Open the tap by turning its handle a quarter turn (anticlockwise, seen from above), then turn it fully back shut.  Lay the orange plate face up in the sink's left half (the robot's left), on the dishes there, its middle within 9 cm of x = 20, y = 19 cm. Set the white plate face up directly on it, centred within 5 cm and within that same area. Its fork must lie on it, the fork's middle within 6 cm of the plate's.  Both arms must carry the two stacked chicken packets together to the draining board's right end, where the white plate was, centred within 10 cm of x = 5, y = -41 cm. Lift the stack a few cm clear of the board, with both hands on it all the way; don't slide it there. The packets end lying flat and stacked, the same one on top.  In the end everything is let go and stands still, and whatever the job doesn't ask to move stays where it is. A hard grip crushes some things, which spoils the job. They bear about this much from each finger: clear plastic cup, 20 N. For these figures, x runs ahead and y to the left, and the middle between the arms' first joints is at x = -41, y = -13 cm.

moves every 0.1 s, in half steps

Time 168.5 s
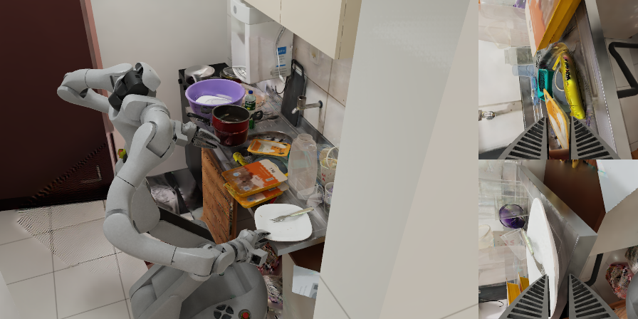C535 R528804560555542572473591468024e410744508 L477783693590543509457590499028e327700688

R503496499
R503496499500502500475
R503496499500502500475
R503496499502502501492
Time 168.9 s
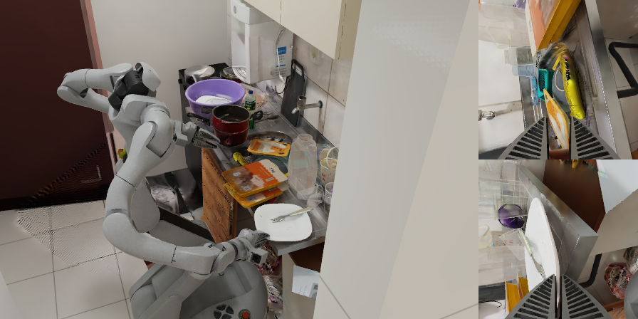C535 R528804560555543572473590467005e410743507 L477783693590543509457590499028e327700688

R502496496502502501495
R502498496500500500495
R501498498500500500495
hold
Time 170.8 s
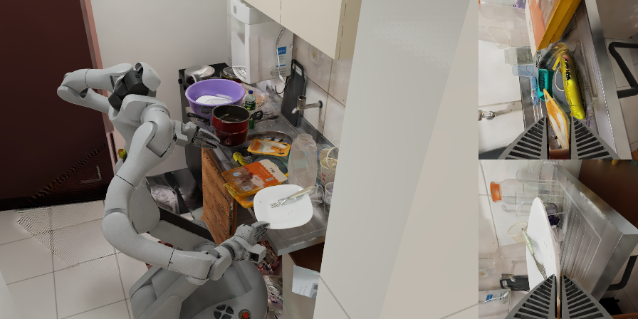C535 R528789561558520579488598483005e409743507 L477783693590543509457590499028e327700688

R498464516512496492495
R500468515509496493495e504494491
R499478513507498494495e503492488
R500488506
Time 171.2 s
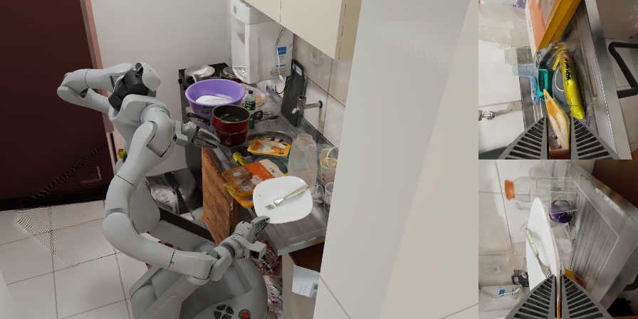C535 R528784563558514580492599488005e410742506 L477783693590543509457590499028e327700688

R498492506
R498492506
R500492506
R500492506
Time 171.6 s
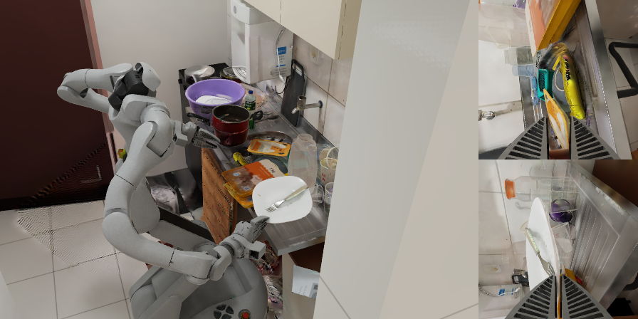C535 R527784563558514580492599488005e409742506 L477783693590543509457590499028e327700688

R500492504
R501496503
R501496503
R501496503
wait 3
R496498509500496500495
R494496519497494501495
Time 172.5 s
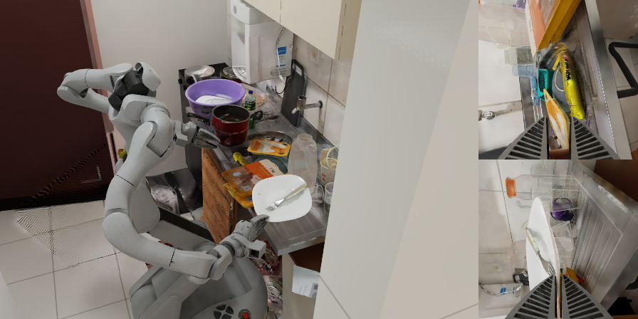C535 R527783565557514581493599488005e410742505 L477783693590543509457590499028e327700688

R487494538494490504495
R479494552491486505495
R472494562490482504495
R470492568487480505495
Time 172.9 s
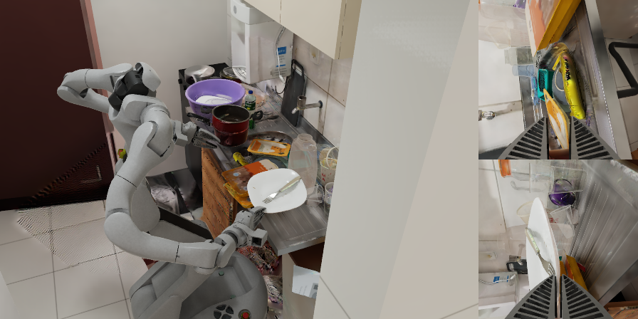C535 R524781575548520585491598482005e411741503 L477783693590543509457590499028e327700688

R475494557490484504495e510482476
R475496557490486504495
R477498562487484505495
R475494567487482505495
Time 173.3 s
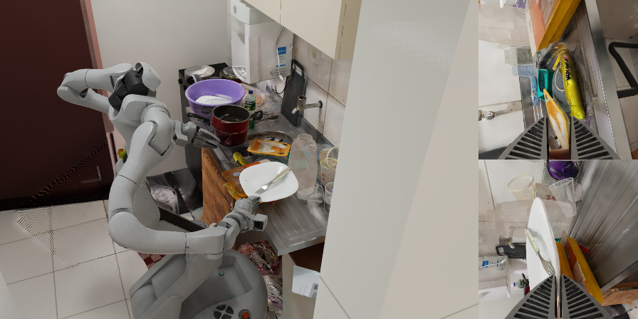C535 R519780588538528588490596473005e414738499 L477783693590543509457590499028e327700688

R484496545490488503495
R487496547494490500495
R487496559493490501495
R485490569491488501495
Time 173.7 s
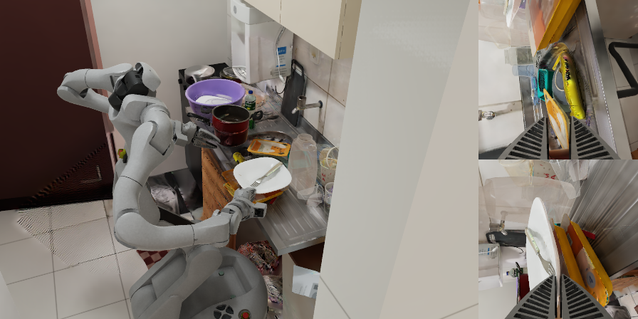C535 R516779600530534589490594468005e419737497 L477783693590543509457590499028e327700688

R492492546494492500495
R494494547496494500495
R493498560496494500495
R493494571496492498495
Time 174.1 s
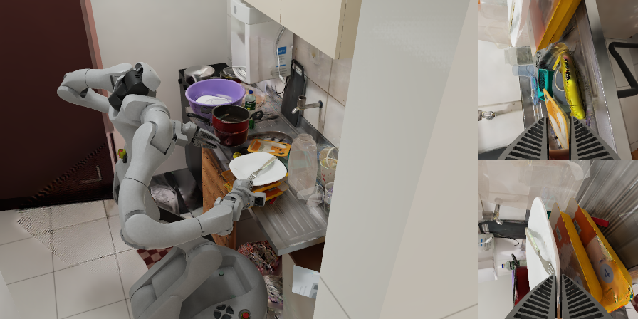C535 R513779611525537589491593464005e423739497 L477783693590543509457590499028e327700688

R498494547
R503492546
R498498562498498499495
R499496571
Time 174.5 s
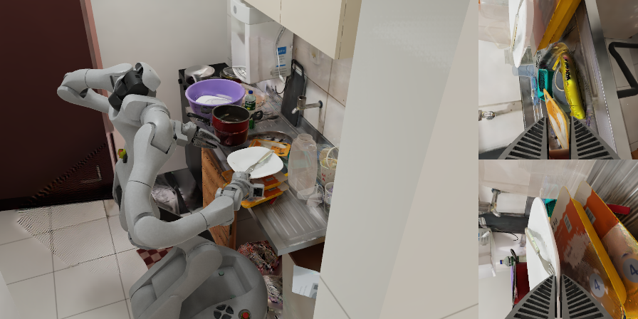C535 R511779624523538590491593463005e428742499 L477783693590543509457590499028e327700688

R505494545
R512496544
R512504561496502498495
R514498571
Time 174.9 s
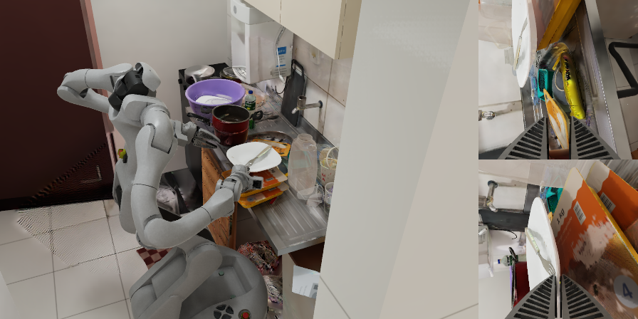C535 R510779635522539589490592462005e432747504 L477783693590543509457590499028e327700688

R518492542
R523494540498506495495
R522504557497508497495
R527496567499508497495
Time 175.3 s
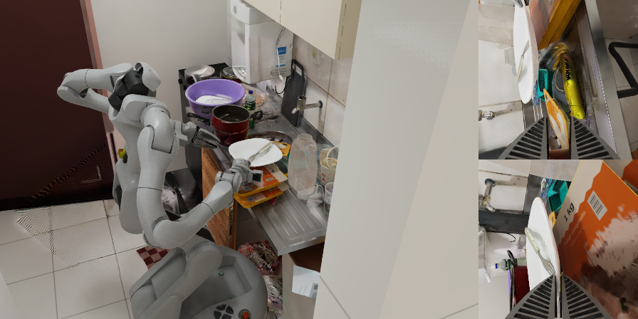C535 R512780646525540588489592461005e435753511 L477783693590543509457590499028e327700688

R538494565497510497495
R543496565497512497495
R545496564497512497495
R545498564496512498495
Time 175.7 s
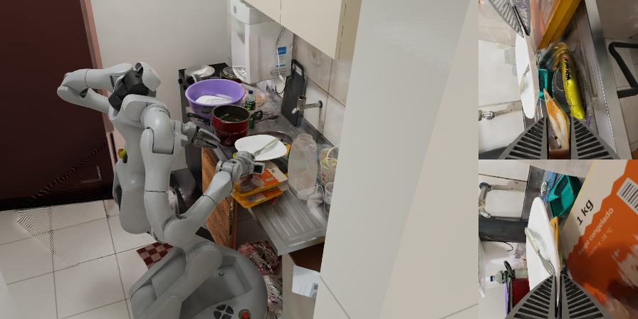C535 R517782659531543585486590459005e438760524 L477783693590543509457590499028e327700688

R545498564496514498495
R544498561497514497495
R539500563499512497495
R538506565496512498495
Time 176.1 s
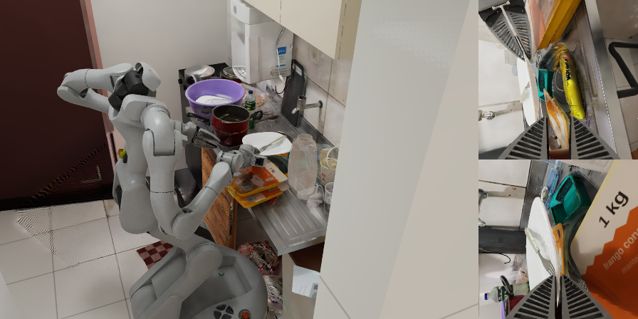C535 R523784672538545581483589458005e440764539 L477783693590543509457590499028e327700688

R531504556496510498495
R527504556498508499495
R524512564496508500495
R518508551496506500495
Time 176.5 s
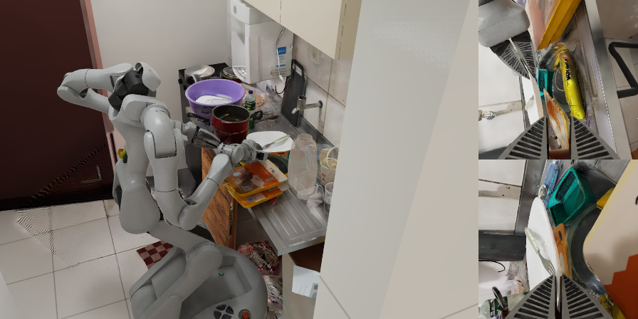C535 R526787684541548578480588457005e442765552 L477783693590543509457590499028e327700688

R516506552496506498495
R511518558494506498495
R505512545
R508510544498504499495
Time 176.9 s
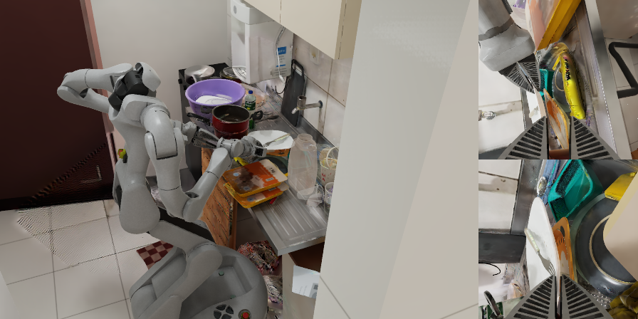C535 R527791694543550575479587455005e443765562 L477783693590543509457590499028e327700688

R507516551496504498495
R505510541
R508506533496502498495
R507512531494502500495
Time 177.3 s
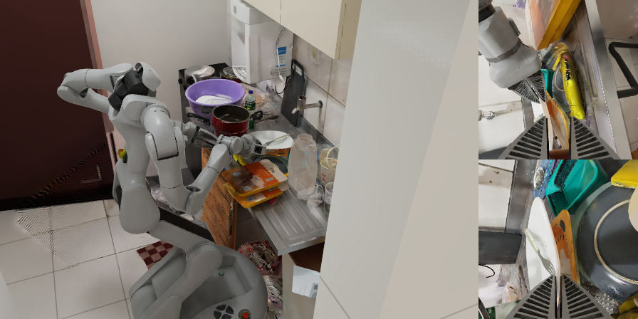C535 R527794702544552573477585453005e443763569 L477783693590543509457590499028e327700688

R503512529
R506504517
R505504515498502499495
R507504514
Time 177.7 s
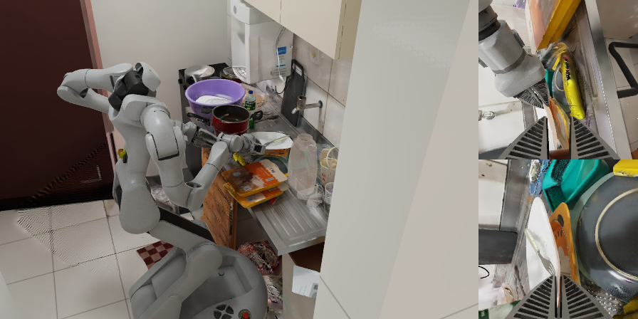C535 R526797706543554572476584452005e444762573 L477783693590543509457590499028e327700688

R505504513496502498495
R506502511
R505502509
R506504507496500498495
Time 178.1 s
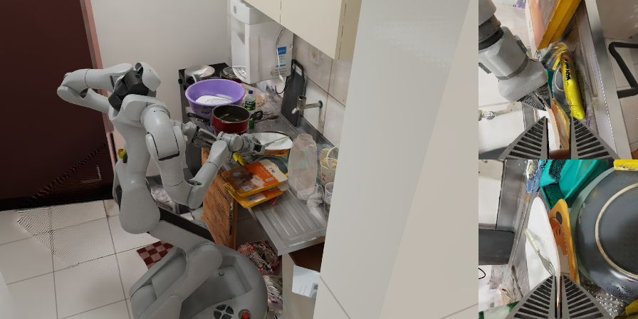C535 R526799708544555571475583450005e444762576 L477783693590543509457590499028e327700688

R504502506
R505504504496500498495
R506504502
R506502502
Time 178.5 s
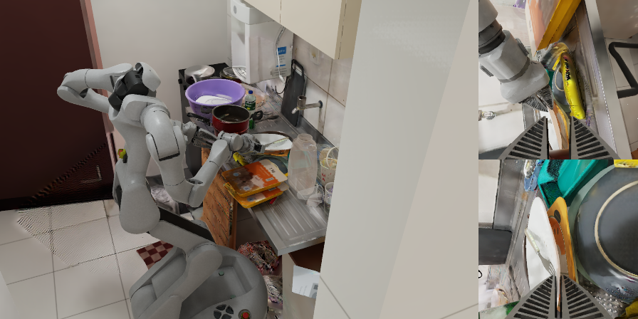C535 R526800708543556571475583449005e445761577 L477783693590543509457590499028e327700688

R504500500
R504496500
R506496500
R506496500
R506496500
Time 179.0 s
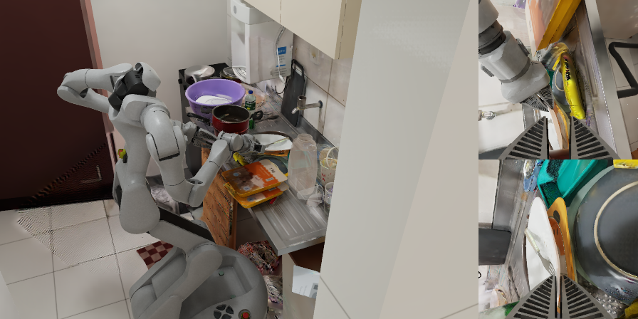C535 R527800708543556570475582449005e445761577 L477783693590543509457590499028e327700688

R504496502
hold
hold
R500504500
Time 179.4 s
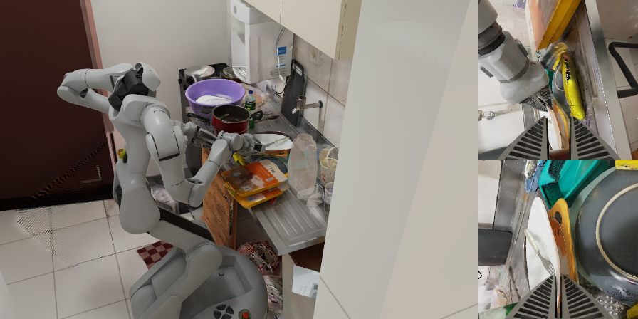C535 R527800708544556570476583449005e445761577 L477783693590543509457590499028e327700688

R500508500
R500506500
R498508499
R498510499
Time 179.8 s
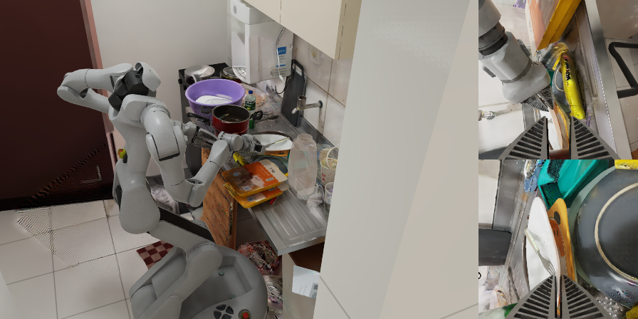C535 R527801709544556570476583449005e445761577 L477783693590543509457590499028e327700688

R498512499
R498514499
R499516497
R497514497
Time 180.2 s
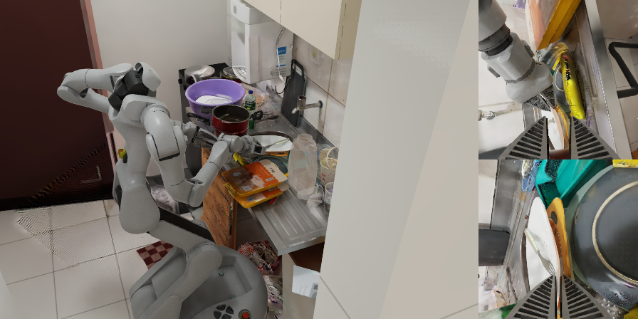C535 R527802709544556570476583449005e445761577 L477783693590543509457590499028e327700688

R497514497
R497518497
R497518497
R497518497
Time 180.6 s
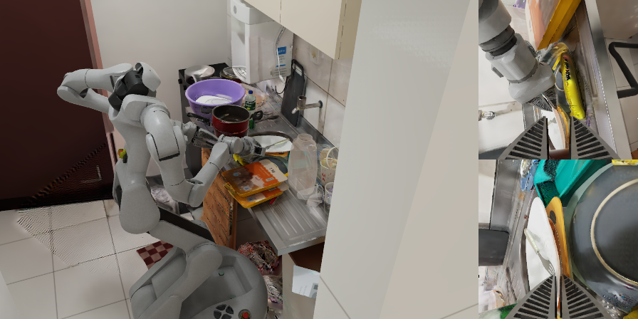C535 R527804709544555571477583450005e444761577 L477783693590543509457590499028e327700688

R500500500500500500495
R500500500
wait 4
R501502498500500500514
R501502498500500500506
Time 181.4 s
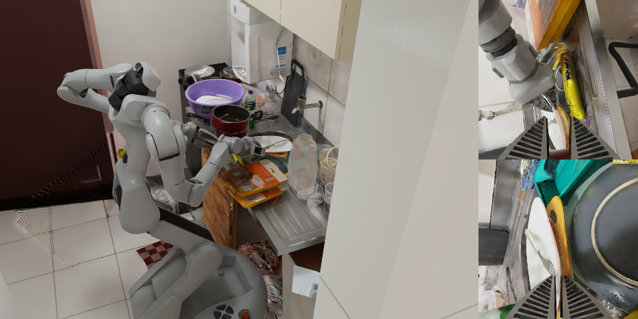C535 R527804710544555571477583450010e444761577 L477783693590543509457590499028e327700688

R501498498500500500509
R500498496
R497494490
R493492484
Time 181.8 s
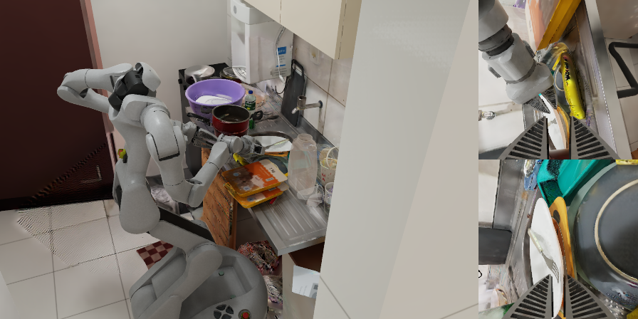C535 R527802709544555571477584450015e444761576 L477783693590543509457590499028e327700688

R489490478
R487488473
R483480463
R480474453503500499500
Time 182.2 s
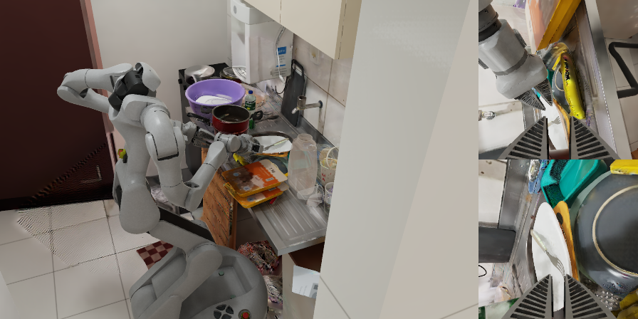C535 R524796704544554572478584451015e441763572 L477783693590543509457590499028e327700688

R477472445505500498500
R473472439508500497500
R476482453
R476482453507500499505
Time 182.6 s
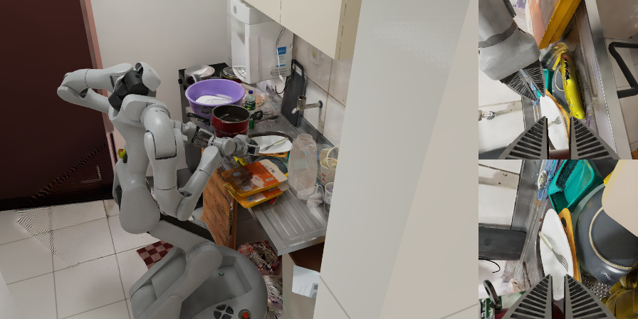C535 R520789694546548574480587456016e435764562 L477783693590543509457590499028e327700688

R477470445510500497505
R473470439510500497500
R478488463
R482492460504498500500 Le496504490
